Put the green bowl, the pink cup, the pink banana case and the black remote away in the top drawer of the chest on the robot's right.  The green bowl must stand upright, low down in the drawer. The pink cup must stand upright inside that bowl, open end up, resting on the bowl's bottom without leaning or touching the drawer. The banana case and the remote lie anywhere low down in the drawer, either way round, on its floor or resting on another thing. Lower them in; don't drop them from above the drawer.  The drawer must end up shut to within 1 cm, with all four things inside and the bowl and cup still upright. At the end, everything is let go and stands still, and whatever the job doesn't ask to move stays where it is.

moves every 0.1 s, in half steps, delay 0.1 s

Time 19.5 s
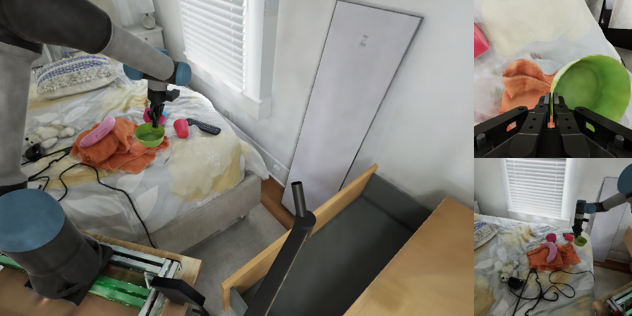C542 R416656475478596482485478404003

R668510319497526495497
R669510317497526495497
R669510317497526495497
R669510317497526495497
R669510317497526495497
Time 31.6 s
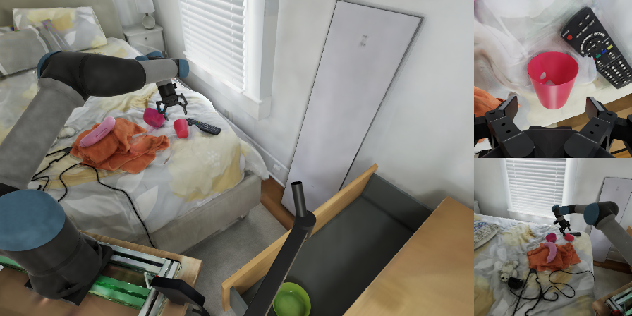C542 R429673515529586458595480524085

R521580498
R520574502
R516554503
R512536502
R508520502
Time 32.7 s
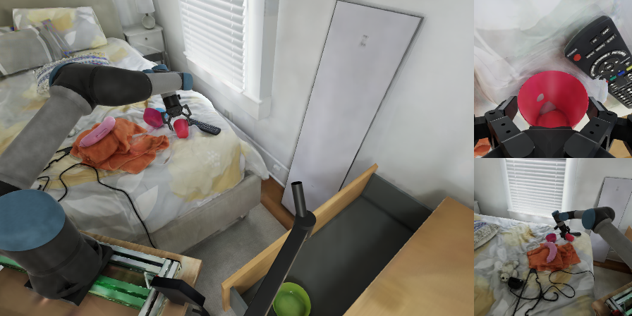C542 R432686514530585456595480525085

hold
R500498500500500500460
R500498500500500500460
R500498500500500500460
R500498500500500500460
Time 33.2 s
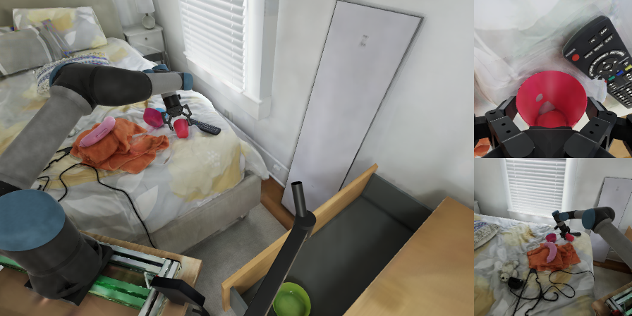C542 R432686514530585456595480525078

R495478496502500501460
R490458491504498501460
R481418482510498503460
R474382475513498504490
R484348449518496503490
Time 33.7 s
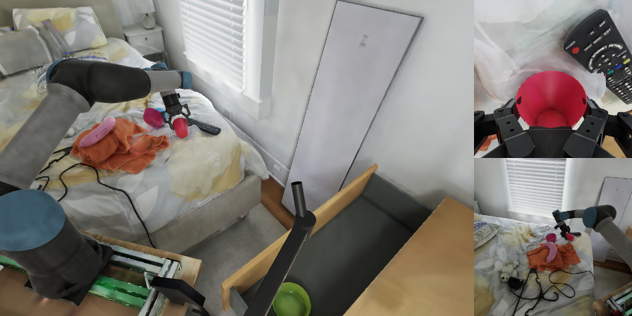C542 R432683513530586457595480525071

R497326426520496504490
R531346399520488508490
R562372379519480514490
R586412369516460524490
R602444366512444531490
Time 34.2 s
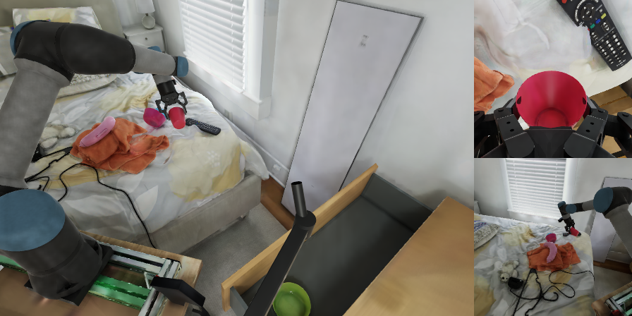C542 R434662502528590467594481528071

R622468355508436534490
R636482347506434535490
R648488338507436533490
R656492332505438533490
R659494327505438531490
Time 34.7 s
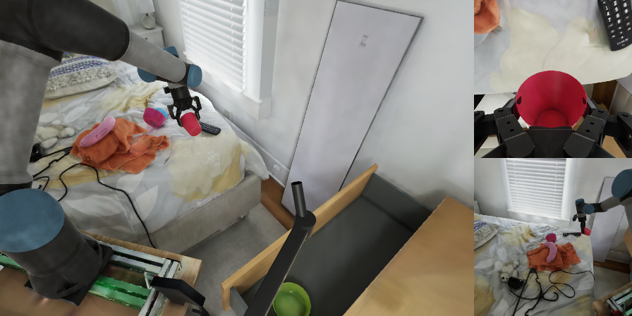C542 R453657480520595478583495555071

R660494325505438531490
R660494325505438531490
R660494325505440531490
R660496325505440531490
R660496325505440531490
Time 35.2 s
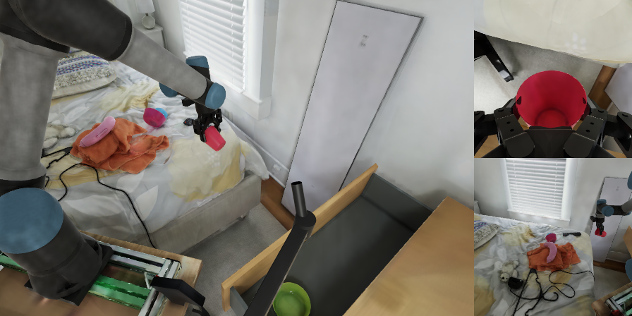C542 R477657454509598484561507579071

R661496323505440531490
R661496323505440531490
R661496323505440531490
R661496323505440531490
R662494326505440531490
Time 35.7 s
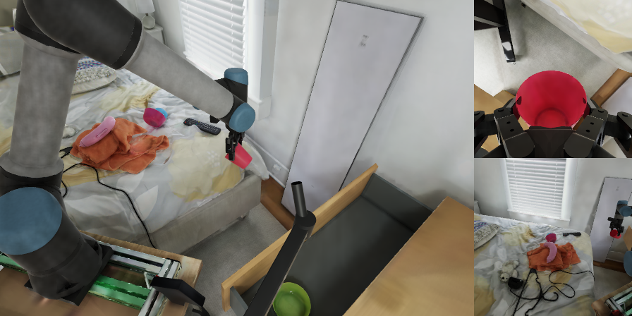C542 R502658428497599487532513594071

R662496326505438531490
R662498324505438533490
R662500324505438533490
R662500324505440533490
R663502322505440533490
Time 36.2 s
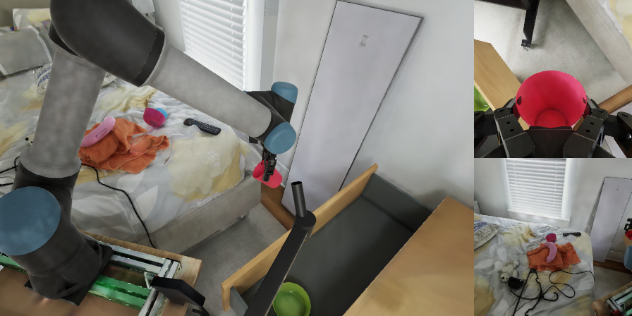C542 R527657402485598487498513599071

R663502322503440532490
R661502321503440532490
R661502323503440530490
R658502324503440530490
R645502339504446528490
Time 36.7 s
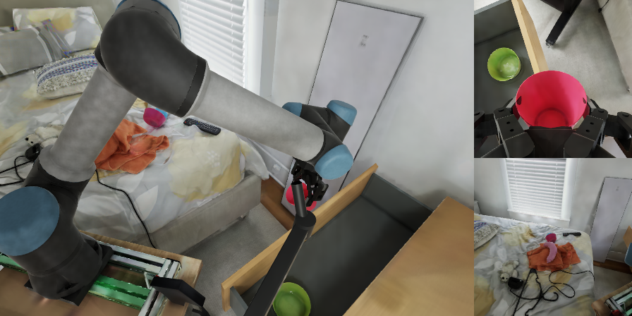C542 R552657375474595482466509594071

R633502352503450526490
R608502380502460521490
R586502403502468520490
R557502436502478513490
R535502461501486509490
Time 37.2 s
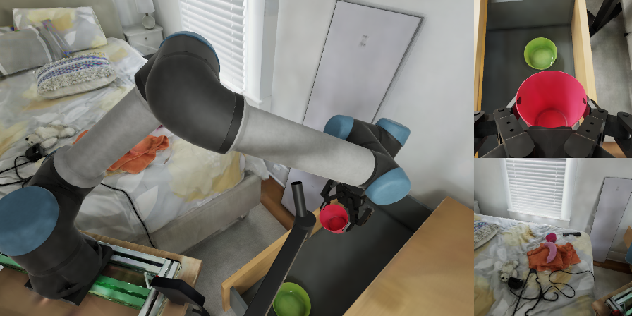C542 R571657355468591476444502583071

R519502479501492504490
R507502490
R503500497
hold
hold
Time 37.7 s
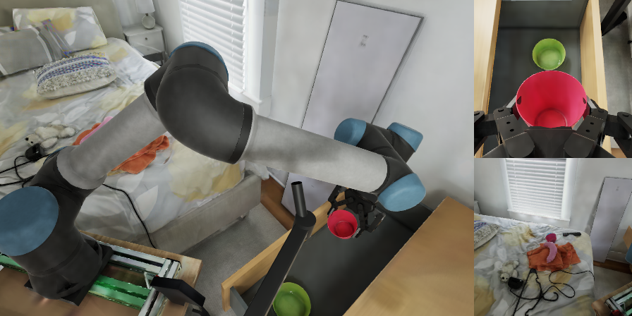C542 R574657351466591475440500580071

hold
R485514487496500505490
R470526474493500510490
R444548450485500521490
R421566430481500528490
R394590407474500538490
R375606389470500545490
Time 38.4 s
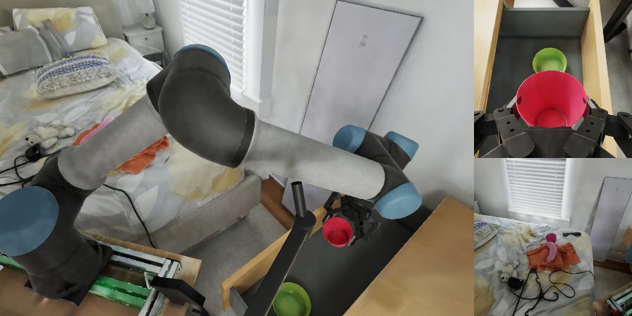C542 R569662346460587470439500580071

R363616379463500552490
R359620373460500557490
R373624388466500548490
R391628406473500540490
R420636434482500526490
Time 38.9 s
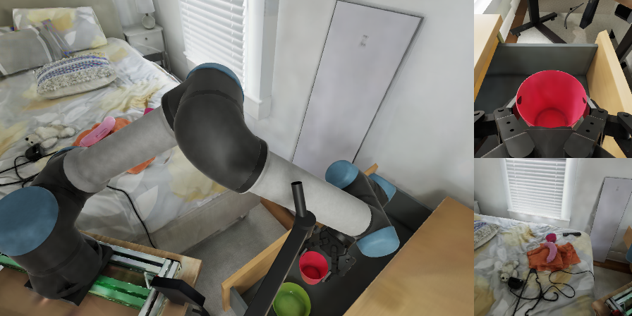C542 R550679328440567456440498580071

R444644456489500515490
R466634475493500508490
R479624487
R487606496
R494594500
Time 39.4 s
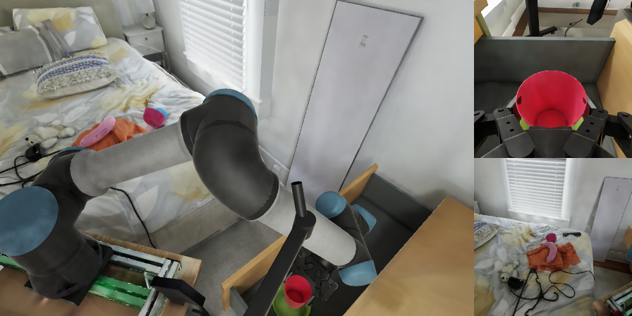C542 R542699322435559452440498580071

R498582501
R499574502
R499554502
R499536502
R499520502
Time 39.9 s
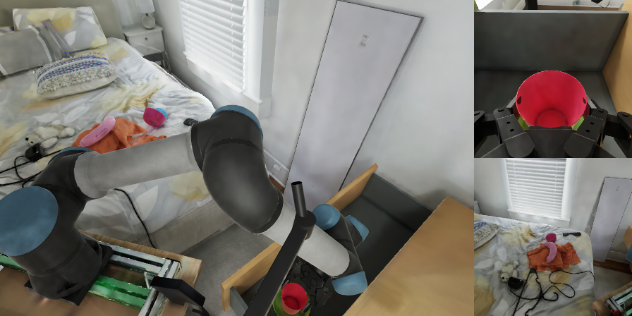C542 R541711322434558452440498580071

R499510502
R499504502
hold
hold
hold
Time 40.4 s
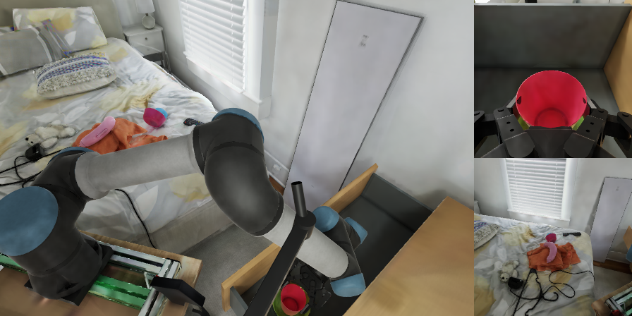C542 R541713322435558452440498580071

R500498500500500500514
hold
R505476504
R512456508
R521418515
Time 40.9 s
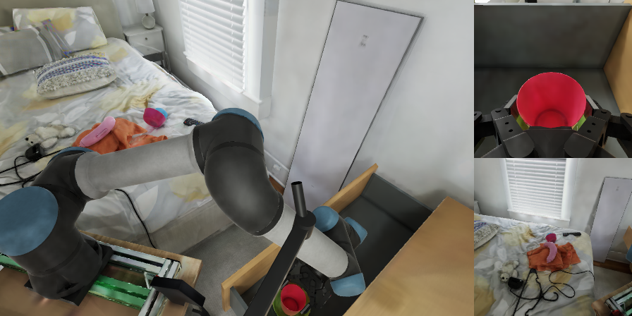C542 R541713322435558452440498580080

R530386518500500500490
R537358522505504489490
R541338523512506481490
R541312531518510468490
R536294538525512459500
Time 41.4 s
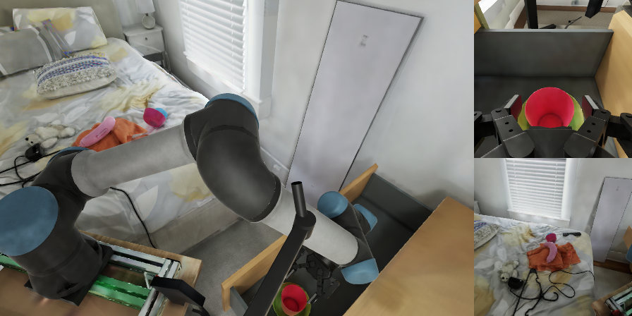C542 R545697325435561454441498580075

R512302577525512458500
R488316615525512458500
R457356656520524456500
R433392685515534457500
R415428704510542459500
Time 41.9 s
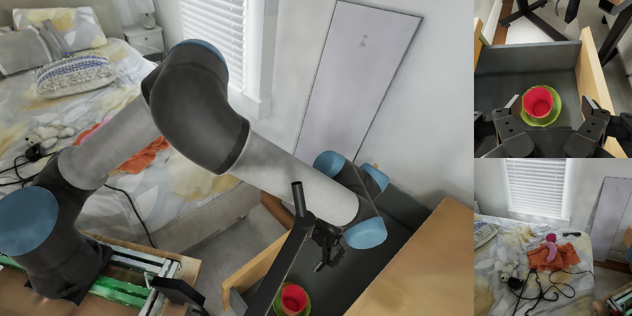C542 R546671338447578467447500585075

R404454713505546462500
R396470717504544468500
R393478720502540471500
R391482720502538473500
R391484722501536475500
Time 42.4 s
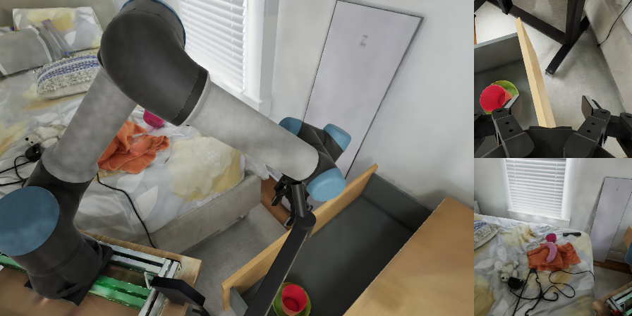C542 R531664370457588480467506594075

R391486722501536477500
R391486722501536477500
R391486722501534477500
R389486719501534477500
R389486721503534478500
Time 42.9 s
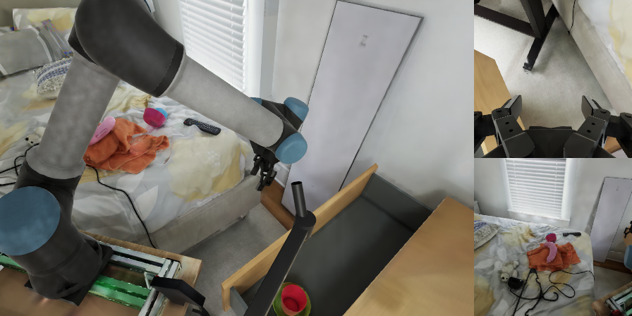C542 R515663403464593487486509599075

R389486721503534478500
R391486722503534478500
R391486722503536478500
R391486722501536477500
R391488722501536477500
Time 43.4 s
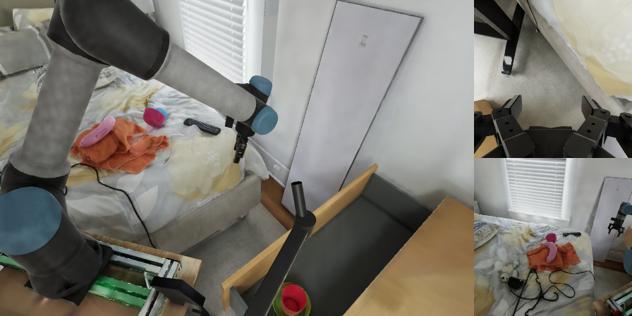C542 R498662436474596493505509599075

R391490722501534477500
R391490722503534478500
R390492724503534478500
R390492724503534478500
R390494724502546471500
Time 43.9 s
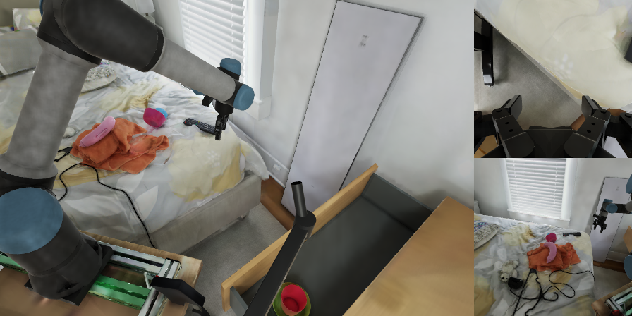C542 R482661470484599497524507597075

R391496722502556467500
R391504720501546471500
R392512718502534480500
R403530696502520488500
R413548674502510494500
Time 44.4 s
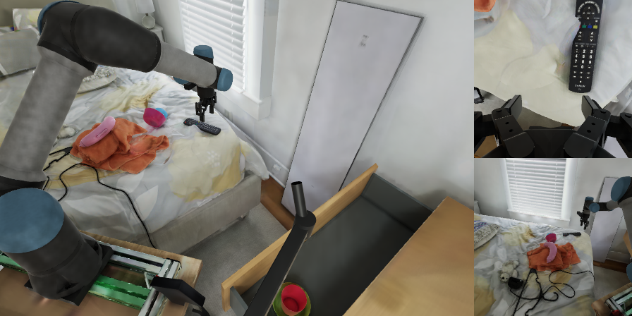C542 R466661503498600500546501589075

R434560633
R451566598
R471550560
R483534535
R492520519
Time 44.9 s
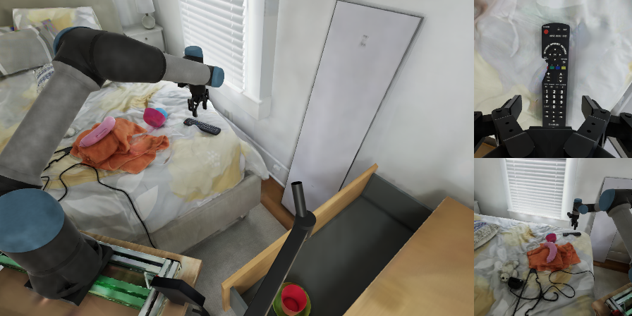C542 R456669522500600500549500587075

R498510508
R501506504
hold
hold
hold
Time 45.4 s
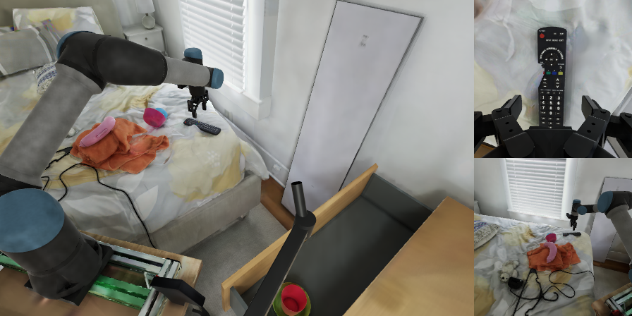C542 R456671524500600500549500587075

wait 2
R501514496
R504530495
R506554494
R506574494
R506584494
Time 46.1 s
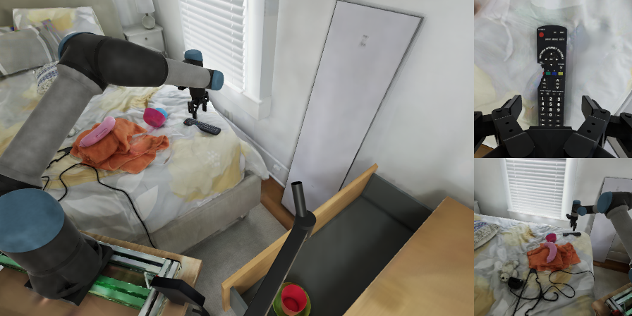C542 R456674524500600500549500587075

R506588494
R504582495
R504576495
R503556497
R503538497
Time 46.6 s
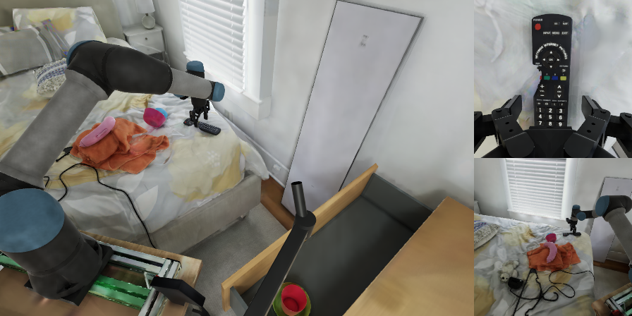C542 R456685523500600500549500587075

R503522497
R502510499
R502504499
hold
hold
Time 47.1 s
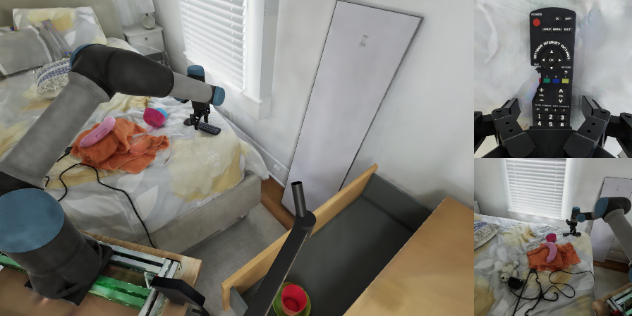C542 R456689523500600500549500587075

hold
hold
R498500499498502499460
R498500499498502499460
R500500500500502500460
R499498502
